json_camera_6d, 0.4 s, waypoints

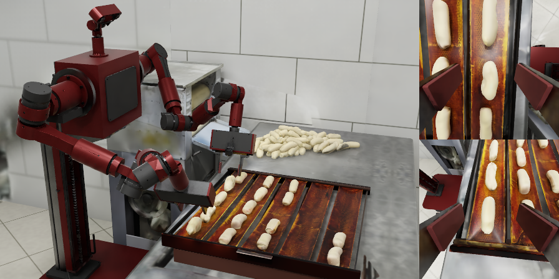R -50 204 1491, 18 52 83, 96 9 -26, 69. L 73 117 1830, -12 99 -1, -95 -11 30, 70. Camera 860, 0 -94 -34
{"right": {"position": [-0.050, 0.204, 1.491], "rotation": [0.206, -0.848, 0.489, 0.963, 0.086, -0.257], "gripper": 0.069}, "left": {"position": [0.073, 0.117, 1.830], "rotation": [-0.294, -0.048, -0.954, -0.948, -0.111, 0.298], "gripper": 0.070}}

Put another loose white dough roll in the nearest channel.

{"right": {"position": [-0.050, 0.208, 1.491], "rotation": [0.214, -0.847, 0.487, 0.961, 0.093, -0.261], "gripper": 0.070}, "left": {"position": [0.073, 0.108, 1.828], "rotation": [-0.292, -0.056, -0.955, -0.948, -0.116, 0.297], "gripper": 0.070}}
